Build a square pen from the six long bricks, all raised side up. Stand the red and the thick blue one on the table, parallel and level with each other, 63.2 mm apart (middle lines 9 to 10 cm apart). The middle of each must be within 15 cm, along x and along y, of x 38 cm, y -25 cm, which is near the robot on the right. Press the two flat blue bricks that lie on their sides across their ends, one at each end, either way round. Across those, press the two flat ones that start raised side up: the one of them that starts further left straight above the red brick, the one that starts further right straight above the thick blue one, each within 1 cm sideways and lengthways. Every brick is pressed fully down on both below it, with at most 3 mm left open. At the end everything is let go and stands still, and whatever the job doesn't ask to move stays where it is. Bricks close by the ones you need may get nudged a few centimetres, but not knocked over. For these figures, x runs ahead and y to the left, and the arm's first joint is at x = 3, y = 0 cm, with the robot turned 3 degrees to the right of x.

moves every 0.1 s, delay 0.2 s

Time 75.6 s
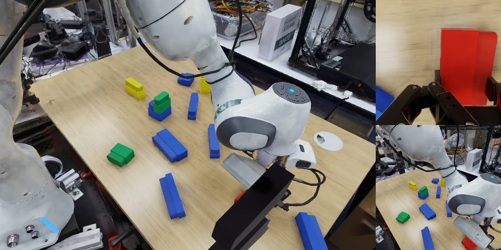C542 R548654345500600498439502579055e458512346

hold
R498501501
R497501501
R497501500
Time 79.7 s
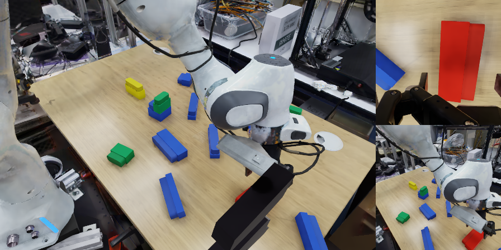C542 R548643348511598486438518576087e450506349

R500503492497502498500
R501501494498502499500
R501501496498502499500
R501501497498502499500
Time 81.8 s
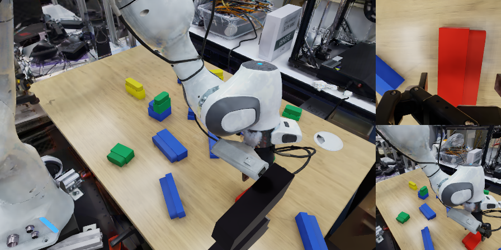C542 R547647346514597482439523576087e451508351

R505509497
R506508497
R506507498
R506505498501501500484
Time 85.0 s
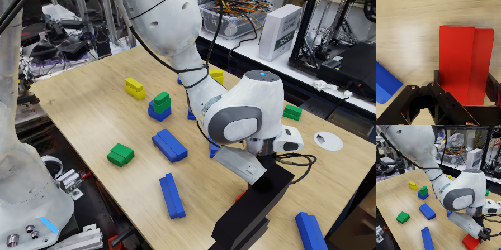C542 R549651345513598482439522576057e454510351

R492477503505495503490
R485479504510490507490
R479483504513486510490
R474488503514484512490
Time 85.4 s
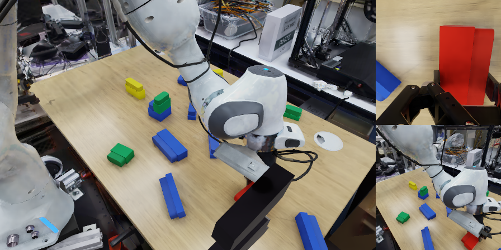C542 R547648346510598485436518575057e452508349

R472492503514483513490
R472494504513483514490
R474495505513482515490
R477495505512482515490
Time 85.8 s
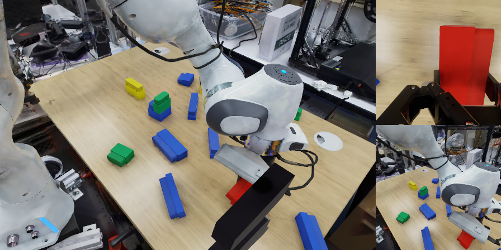C542 R539645348497600501424497565057e450505343

R480495504511483516490
R482496503510483516490
R484498503509483517490
R485502502508483518490
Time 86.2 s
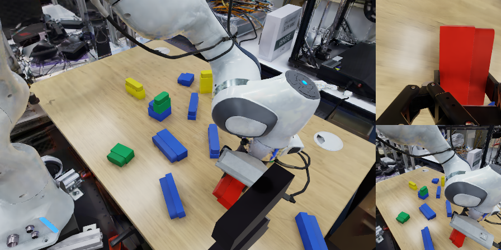C542 R529642350477597512416475547057e450505340

R486505502507484519490
R486507501506484519490
R487508499504483519490
R487508497502483520490
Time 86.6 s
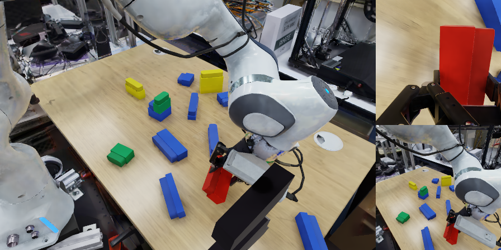C542 R519639353454587516416451525057e454508339

R487508496501482520490
R487508495499482520490
R487509495498482520490
R488509495497482520490
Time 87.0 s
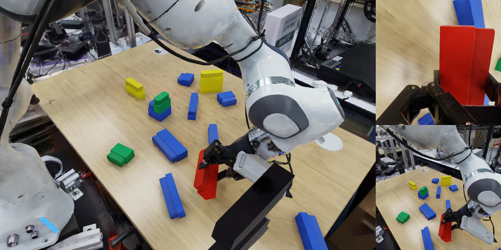C542 R511637355434574510426433506057e461514339

R488510495496482519490
R493514495495485515490
R498518495494488511490
R504522493494492505490
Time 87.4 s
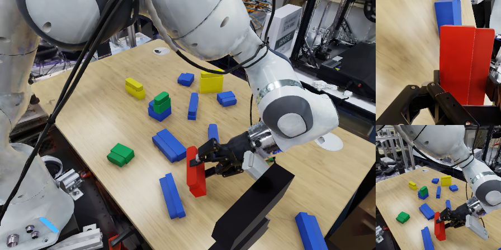C542 R504636356420560500440420495057e467520341

R507525492495495502490
R509525491495497500490
R509524490495498499490
R509521491495498499490
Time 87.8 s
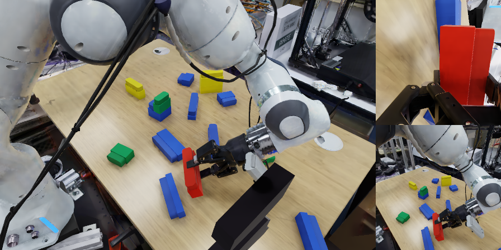C542 R502640357416553494447416491057e471526343

R509521491495498498490
R509521491495499498490
R508520491495499498490
R508520491495499497490
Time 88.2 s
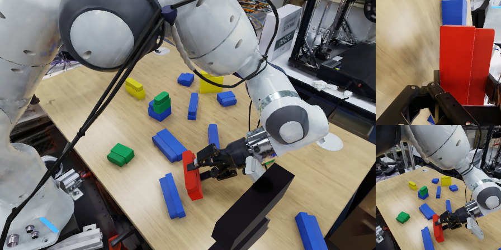C542 R502642357415553494448415490057e472528343

R509520491495499497490
R509520491495499497490
R510520491495499497490
R509520491495498497490
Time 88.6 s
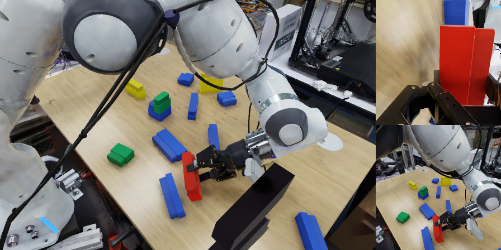C542 R502643357415552494449415490057e473529343

R509519491495498496490
R509518491495498496490
R510518491495499496490
R510517492495499496490
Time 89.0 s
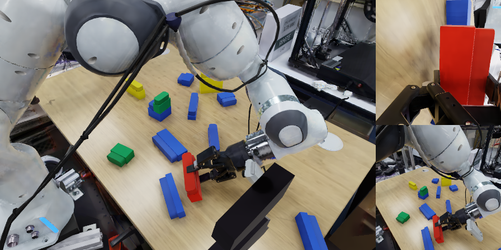C542 R502644356415552494449414490057e474530343

R508516493495499497490
R505512495496500498490
R503507498496500499490
R502502500
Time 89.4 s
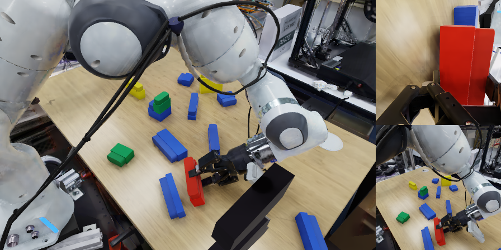C542 R504647355416553491447416491057e474531343

hold
hold
hold
hold
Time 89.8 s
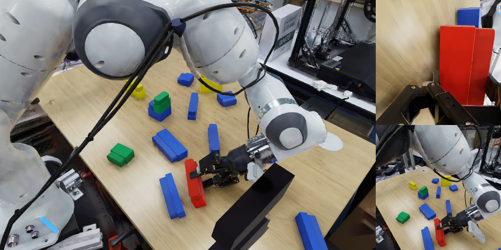C542 R504648354416554490447416493057e475532344

hold
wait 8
R500501500501500500514
R500501500501500500510
R500501500501500500510
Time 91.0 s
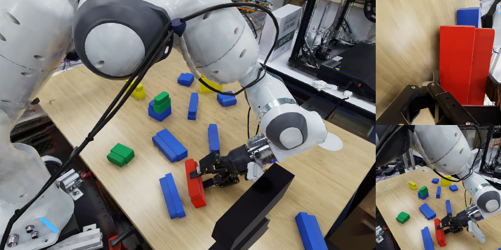C542 R504648354416554490447416494057e475532344

hold
R501502501
R501502501
R501502501
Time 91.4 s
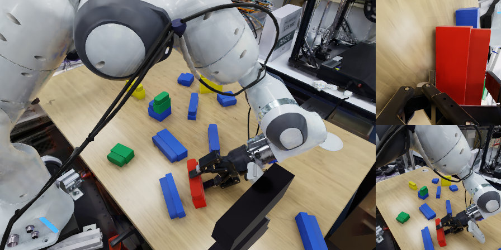C542 R504648354416553490447415494067e475532344

R501502501
R501502501
R501502501
R501502501
R502500501
R502499501
R505497501
R507495501
R511491502
R513488503
R512486503
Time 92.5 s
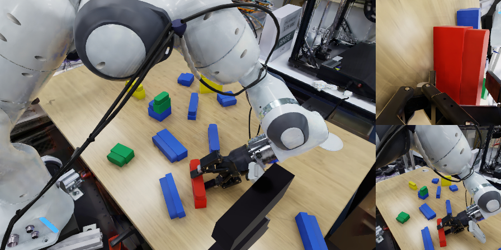C542 R505648354416554490446416494067e475532344

R510484503
R504484502
R500484501500500503500
R496485501500499503500
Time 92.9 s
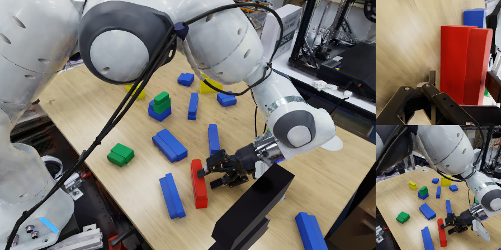C542 R511648355418557491444418494067e476534344

R495485501500499504500
R494485501500499504500
R494486501500499504500
R496488501
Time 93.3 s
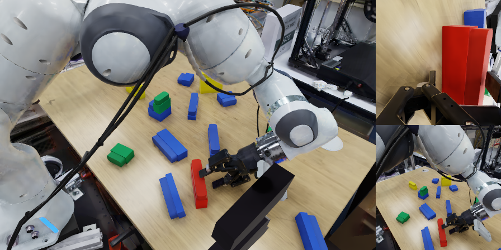C542 R511647355418556491444417494067e476534344

R497492501
R498495502
R498497501
R499498501
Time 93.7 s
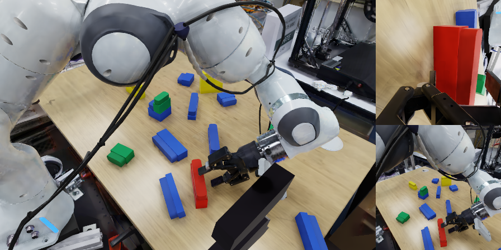C542 R510645355416554490446416495067e476534344

R499498500
hold
R499498499
hold
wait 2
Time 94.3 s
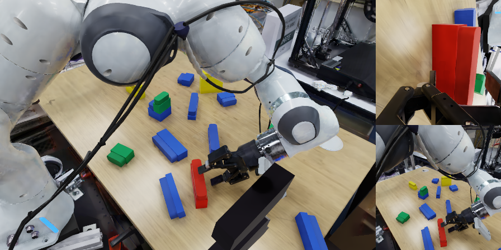C542 R510644355416554490447416494067e476534344

hold
R498501499
R498501499
R505496500
R512492501
R513486506501498495500
R514483512502496490500
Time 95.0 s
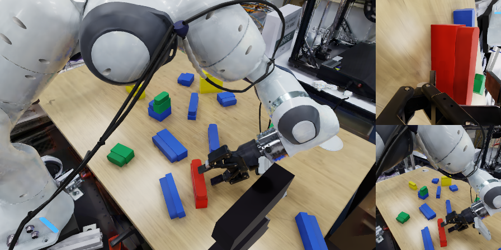C542 R510643355416554490447416494067e476534344

R503484518503493483520
R493488522504490478520
R480493524505489475517
R472495523506488474507
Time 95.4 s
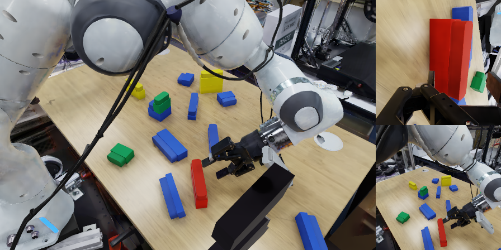C542 R513639358422561488440421491075e472528345

R468498521507488473500
R468499519508488473500
R468500518509488473500
R470499518510488473500
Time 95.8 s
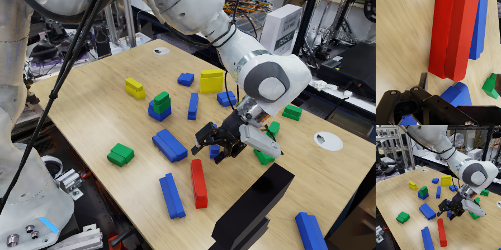C542 R508638367440578484425438480087e458513347

R471499519510488473500
R472498520511489473500
R473496522512489474500
R474495523513489474500
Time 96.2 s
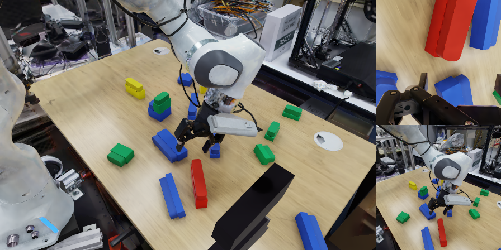C542 R498639375466593485415463463087e438500347

R476495524515490475500
R477495525515490475500
R479496523515490477500
R482497521514491479500
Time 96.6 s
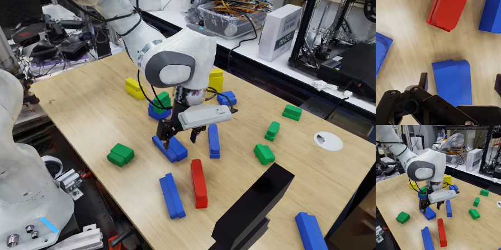C542 R491640381487599492414485452087e423494346

R487497518512493482500
R492498515510495485500
R497499513509496488500
R500499512507497490500
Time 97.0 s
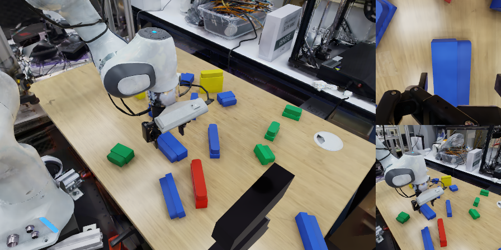C542 R483642387507600505419509443087e413492345

R503499512507497491500
R505499510506498493500
R507501509505499494500
R509504508503500496500
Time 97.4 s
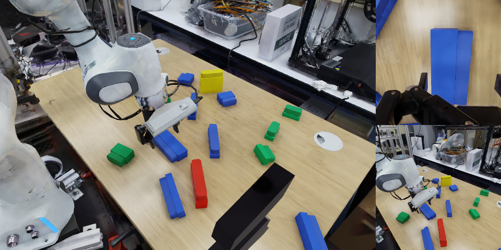C542 R480643389513599510422517440087e411492345

R511505507502500497500
R511504506502501498500
R512502506502501498500
R512500506502501498500
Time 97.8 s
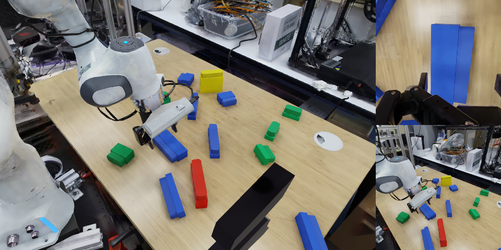C542 R480644390515598512423520439087e412492346

R512499507502501498500
R512498507502501498500
R511499507
R508500506
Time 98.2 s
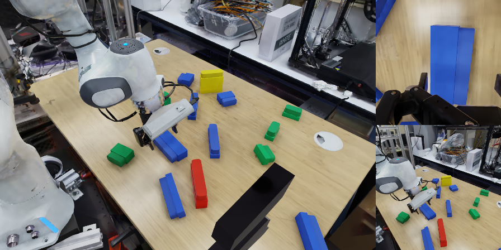C542 R480644390516598513423521440087e413493346

R505501504
R502501502
hold
hold
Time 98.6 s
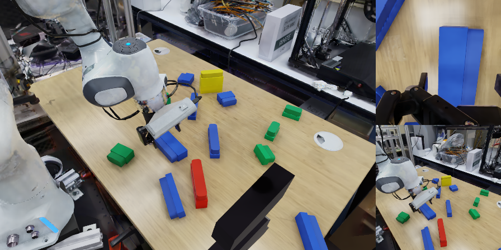C542 R483644392517598514423522440087e415493347

hold
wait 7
R500504500
R501508501
R501509501
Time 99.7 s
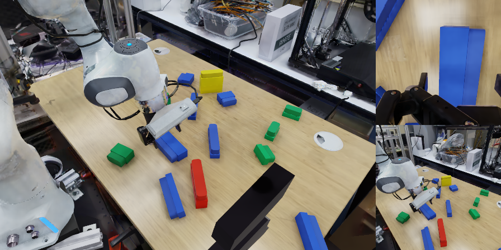C542 R483644392517598514423522440087e416493348

R502512501
R503513501
R505514502
R505515503
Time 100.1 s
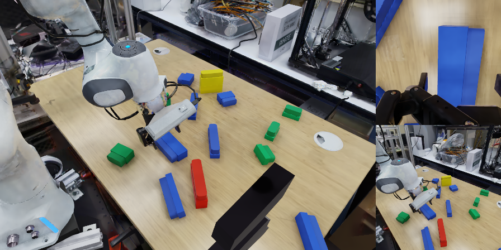C542 R482645392518597514423523440087e417493349

R505514504
R504514505
R504513506
R505510504500500500484
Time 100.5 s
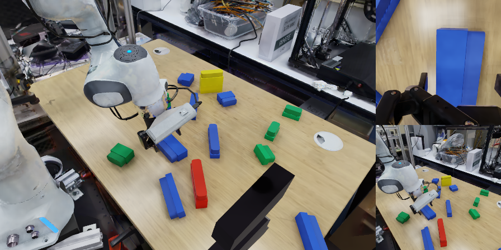C542 R483648391518597514423523441087e420494352

R505507503500500500484
R505506502500501500486
R505504502
R504504502
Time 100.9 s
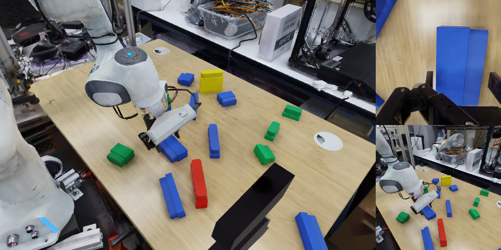C542 R483650392518597514423523440072e423496354

R503503501
R502503501
R501502501
hold
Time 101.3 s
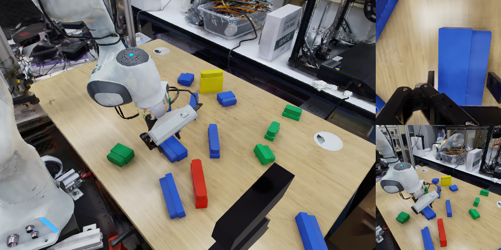C542 R484651392518597514423523441070e424496354

hold
hold
R500499499500499500460
R500499499500499500460
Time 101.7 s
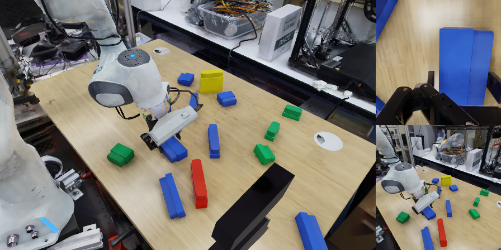C542 R484651393518597514422522441070e425496355

R500499499500499500460
R499499500500500500460
R499499500500500500460
R499499500500500500460
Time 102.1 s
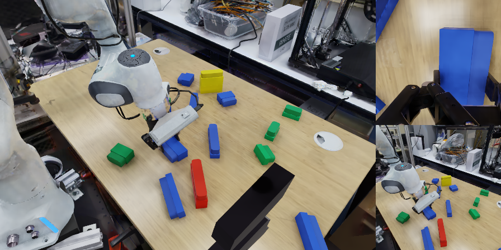C542 R484651392518597514423523440057e425496355

hold
hold
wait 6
R499496499
R499492499
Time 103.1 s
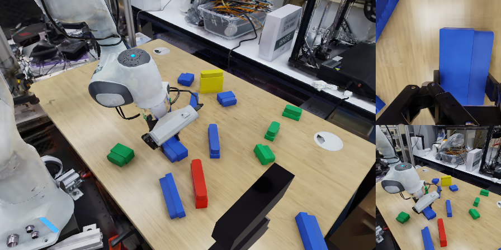C542 R484651393518597514423523440057e425496355

R498486498501501502490
R495481498501501505490
R497473494500503509490
R501465490499505511490
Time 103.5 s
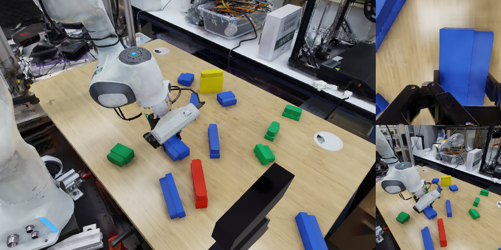C542 R485650393518597514424523439057e423496353

R509459483496508514490
R515454480494509516490
R522455479490510517490
R526458478488511519490
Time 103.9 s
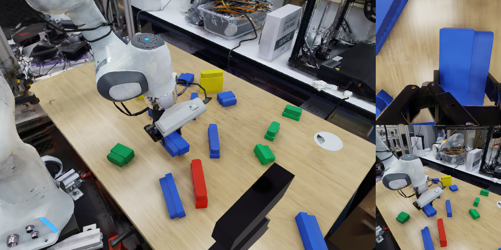C542 R486641391507599512420513441057e416493346

R530469477486511520490
R533478476486511521490
R537489475486511522490
R541497476486512524490
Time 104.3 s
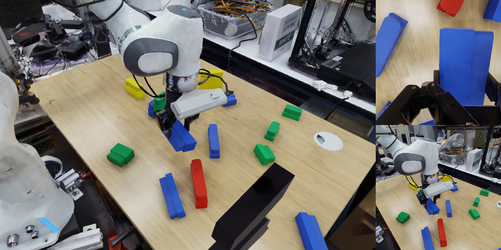C542 R493627382489599499414490450057e414492342

R544503476486512525490
R547506477487512525490
R537508486491509519490
R537509487492508519490
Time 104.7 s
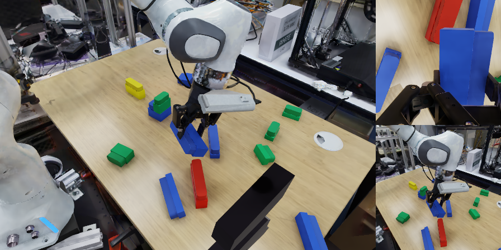C542 R501623374471595489413469461057e426495344

R536507485492509521490
R529505490493507517490
R534509488494508519490
R535514486494509521490
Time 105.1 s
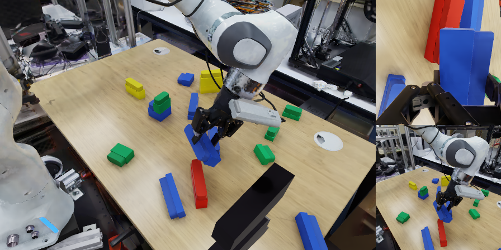C542 R511623367452586484418449473057e445503347

R536524484494510524490
R537534484495511526490
R535543488496511525490
R531546493497511523490
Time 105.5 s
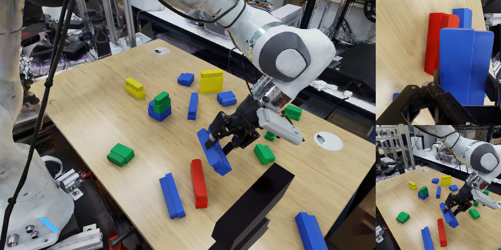C542 R517624361438576483426435482057e459514348

R525540500499509518490
R520535504501508515490
R516528507501507512490
R513521508502506509490
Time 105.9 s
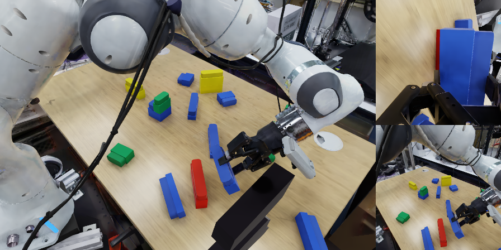C542 R524634355423562484439421491057e475535348

R509519509502504506490
R506518509503504505490
R502515509503503504490
R500515509503503503490
